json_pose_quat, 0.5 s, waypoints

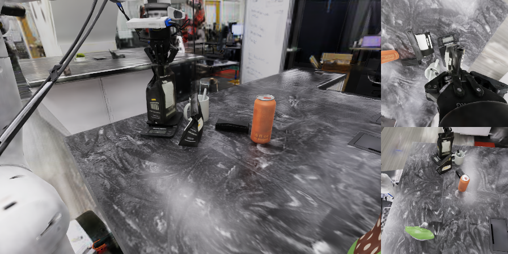R 543 240 217, -2 0 -100, -31 95 1, 12. Camera 21 -360 377, 66 60 -45, 66 -75 -3
{"arm": {"position": [0.543, 0.240, 0.217], "rotation": [0.012, 0.156, -0.988, -0.001], "gripper": 0.012}}

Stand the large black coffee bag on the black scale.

{"arm": {"position": [0.545, 0.240, 0.212], "rotation": [0.000, 0.156, -0.988, -0.001], "gripper": 0.046}}
